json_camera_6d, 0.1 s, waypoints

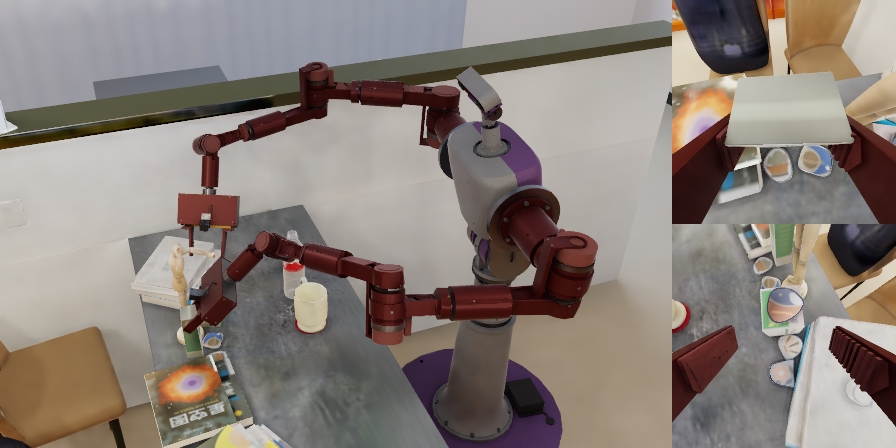R -354 77 1935, -4 100 4, -100 -5 6, 80. L -365 241 1762, -66 67 33, -15 -56 82, 51. Base. Camera 1327, 0 -83 -56
{"right": {"position": [-0.354, 0.077, 1.935], "rotation": [-0.062, 0.033, -0.998, -0.997, -0.045, 0.060], "gripper": 0.080}, "left": {"position": [-0.365, 0.241, 1.762], "rotation": [-0.732, -0.494, -0.470, -0.150, -0.556, 0.818], "gripper": 0.051}, "base": [0.000, 0.000, 0.000]}

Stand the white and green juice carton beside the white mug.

{"right": {"position": [-0.354, 0.077, 1.936], "rotation": [-0.062, 0.035, -0.997, -0.997, -0.045, 0.060], "gripper": 0.080}, "left": {"position": [-0.362, 0.240, 1.762], "rotation": [-0.738, -0.502, -0.452, -0.129, -0.553, 0.823], "gripper": 0.038}, "base": [0.000, 0.000, -0.001]}
